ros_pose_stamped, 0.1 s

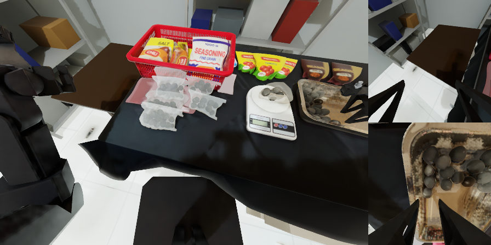R 433 -511 62, 0 1 -100, 96 -29 0, 39. L 497 421 147, 75 38 -54, 34 -92 -18, 99. Base. Camera 217 25 380, 51 0 -86, 1 -100 0
right_pose: {position: {x: 0.4325, y: -0.5114, z: 0.0624}, orientation: {x: -0.805, y: -0.594, z: -0.004, w: 0.001}}
right_gripper: {position: 0.0387}
left_pose: {position: {x: 0.4968, y: 0.4214, z: 0.1466}, orientation: {x: -0.871, y: -0.111, z: -0.451, w: 0.162}}
left_gripper: {position: 0.0990}
base: {forward: 0.0000, left: 0.0000, turn_left: 0.000}

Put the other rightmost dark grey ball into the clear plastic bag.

right_pose: {position: {x: 0.4329, y: -0.5117, z: 0.0591}, orientation: {x: -0.806, y: -0.592, z: -0.007, w: 0.001}}
right_gripper: {position: 0.0397}
left_pose: {position: {x: 0.4970, y: 0.4214, z: 0.1466}, orientation: {x: -0.871, y: -0.111, z: -0.451, w: 0.162}}
